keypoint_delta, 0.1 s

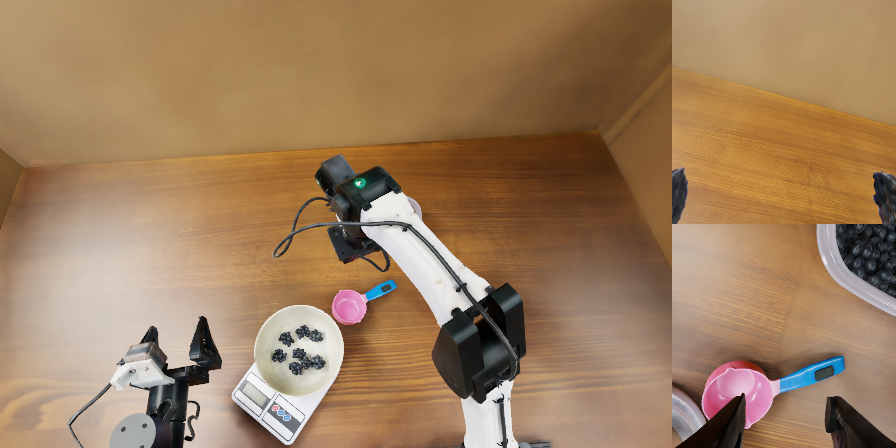R 37 715 322, 2 99 10, 93 -6 36, 36. L -274 670 156, -10 8 99, 96 -25 12, 88. Camera 865, -1 88 47, 100 1 0

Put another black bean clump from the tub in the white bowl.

R522499528489498506492497521 L500500500501499500501499500
